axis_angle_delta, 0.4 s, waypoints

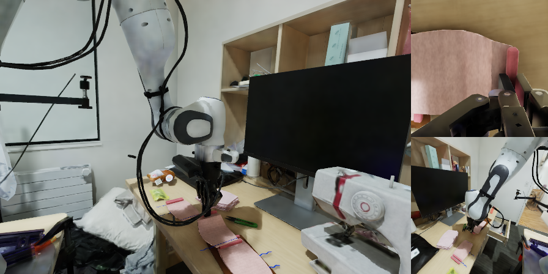R 519 11 52, -1 0 -100, 4 100 0, 8. Camera 206 -477 374, 52 84 -15, 85 -52 3

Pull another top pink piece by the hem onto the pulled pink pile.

position: -2.2 11.7 -0.1; rotation: -0.08 -0.09 0.99 4.3; gripper: 0.0
